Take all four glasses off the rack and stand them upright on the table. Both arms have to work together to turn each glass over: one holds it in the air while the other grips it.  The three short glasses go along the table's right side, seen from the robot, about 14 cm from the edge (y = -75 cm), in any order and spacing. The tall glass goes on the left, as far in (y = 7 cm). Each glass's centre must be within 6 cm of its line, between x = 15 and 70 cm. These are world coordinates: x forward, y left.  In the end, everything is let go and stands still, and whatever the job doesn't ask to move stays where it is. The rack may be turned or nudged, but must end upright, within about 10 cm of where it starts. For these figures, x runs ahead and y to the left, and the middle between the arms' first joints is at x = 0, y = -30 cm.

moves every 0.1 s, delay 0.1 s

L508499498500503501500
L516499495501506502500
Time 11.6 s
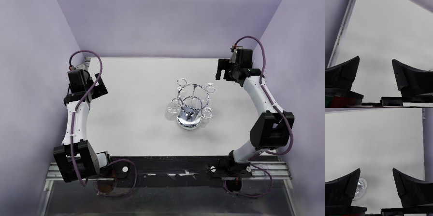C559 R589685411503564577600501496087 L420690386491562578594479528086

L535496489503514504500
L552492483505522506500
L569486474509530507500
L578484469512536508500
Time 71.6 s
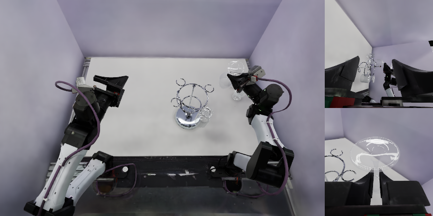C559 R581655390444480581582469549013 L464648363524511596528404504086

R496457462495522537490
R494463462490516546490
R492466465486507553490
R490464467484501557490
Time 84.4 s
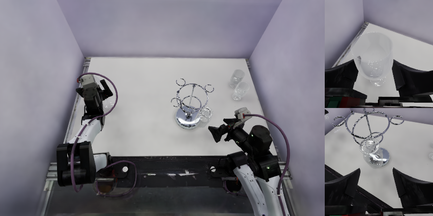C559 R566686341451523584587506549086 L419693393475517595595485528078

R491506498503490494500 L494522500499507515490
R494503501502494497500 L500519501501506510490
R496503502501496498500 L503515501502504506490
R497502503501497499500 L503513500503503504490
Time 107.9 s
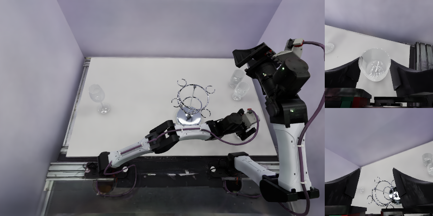C559 R577615376492501600583555506087 L618713354594519529530498405068

R500503501 L505506494503503498490
R500502500 L504506494503502499490
L504507494502502499490
L503507494502502500490
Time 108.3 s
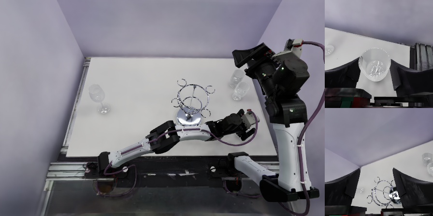C559 R577616376492501600584555506087 L618713354594516529529499404068

L503507494
L502506494
L502507494
L502506494
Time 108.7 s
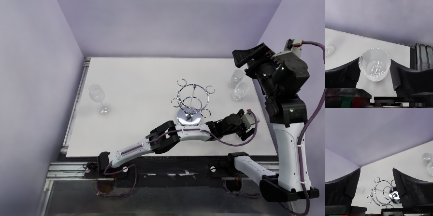C559 R577616376492501600584555506087 L619713354595515529529499404068

L502506494
L501506494
L501506495
L500506496
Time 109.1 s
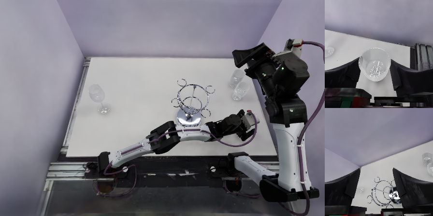C559 R577616376492501600584555506087 L619713354595514528528500404068

L500506497
L500506497
L500505498
L499505498
L499505498
L499505498
L499505498
L499505499
L499505499
L499505499
L499505499
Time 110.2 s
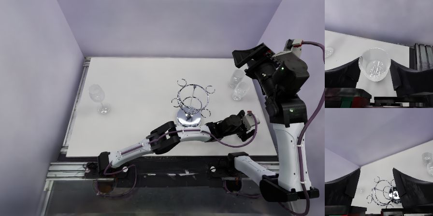C559 R577616376492502600584555505087 L619713353595514528528500404068

L499505499
L499505499
L499505499
L499504500
L499504499
L499504499499500501519
L499504499499500501519
L499503500500500501517
L501491504501499496500
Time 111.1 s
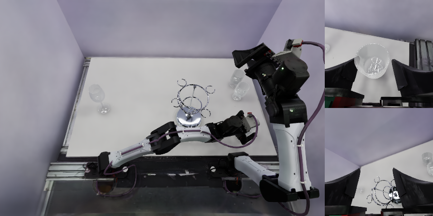C559 R577616376492502600584555505087 L619718351595520526526500403085

L502481508502498493500
L503479509502498493500
L503479509502498493500
L503479508502498493500
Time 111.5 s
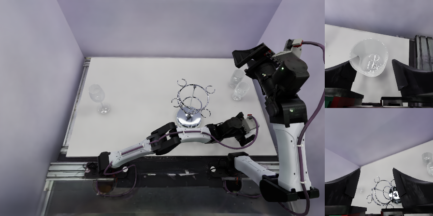C559 R577616376492502600584555505087 L619719350594521525526500403086

L502482507502498494500
L501484505501499495500
L500488503
L497486502
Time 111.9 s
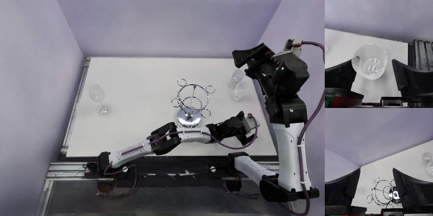C559 R577616376492502600584555505087 L620716351595516525526500403086

L495483501
L490472499
L487453498
L486439498
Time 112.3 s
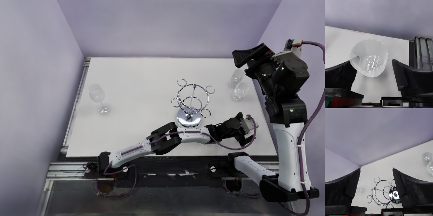C559 R577616376492502600584555505087 L618719350595519525526500403086

L486431498501499496500
L489444499
L490465499
L492487499
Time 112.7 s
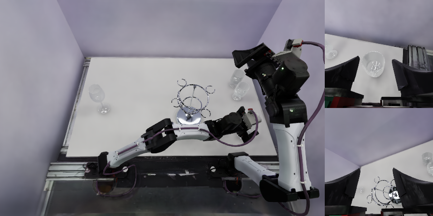C559 R577616376492502600584555505087 L615701350596512526526500403086

L493500499499500505500
L494501499499500505500
L495496500499500503500
L495493500
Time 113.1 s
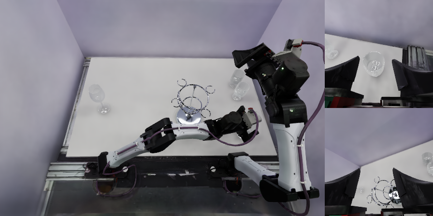C559 R577616376492502600584555505087 L615702350596514526526500403086

L496493500
L496492500
L497490500
L498490500
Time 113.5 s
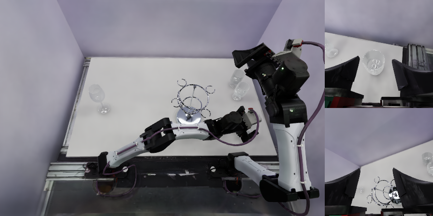C559 R577616376492502600584555505087 L614702349595516525526500403086

L499494501
hold
L500506501
L500507501
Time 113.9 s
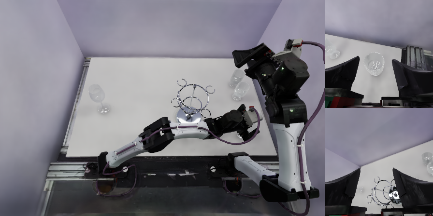C559 R577616376492502600584555505087 L614698349596515526526500403086

L500506501
L500505501
L500504501
L500504501
L501503500
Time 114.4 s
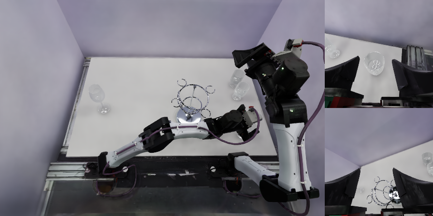C559 R577616376492502600584555505087 L613699350595516526526500403086

L501503500
L501502500
L501503499
L501503499
L501502500
L501502500
L501502500
L501502500
L501502500
L501502500
L501502500
L501502500
L501502500
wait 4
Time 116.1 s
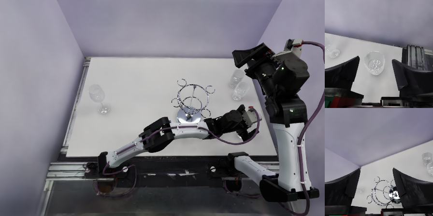C559 R577616376492502600584555505087 L613700350595516526526500403086

done
